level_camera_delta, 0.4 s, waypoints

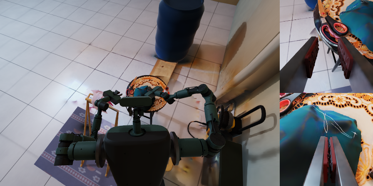R 55 1175 677, -43 72 55, 79 0 62, 1. L -202 1138 630, 48 61 63, 79 0 -61, 21. Camera 1241, -2 87 49, 100 2 0

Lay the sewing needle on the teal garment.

R492500482500505500499 L500500501500500500499
